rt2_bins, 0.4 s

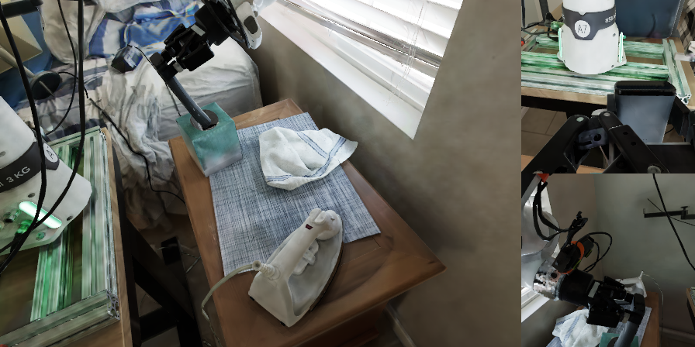R 288 111 286, -93 -11 -35, -13 99 2, 51. Camera 273 -488 551, 19 65 -74, 91 -40 -12

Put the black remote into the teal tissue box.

0 135 129 94 128 128 127 221
